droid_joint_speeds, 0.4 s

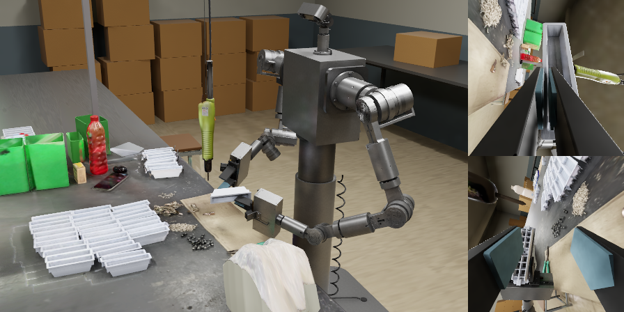R joints 102 -100 23 83 -45 -39 -53, 386 34 137, 76 57 -30, -5 -42 -91, 52. L joints -76 -70 135 -88 7 -37 -115, 374 169 123, 59 -79 18, 10 29 95, 4. Camera 942 1678 871, -32 -88 -34, -94 34 0

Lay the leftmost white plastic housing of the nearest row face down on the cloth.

[0.28, -0.12, -0.30, -0.22, 0.06, -0.05, 0.59, 0.38, 0.00, 0.00, 0.00, 0.00, 0.00, 0.00, 0.00, 1.00]
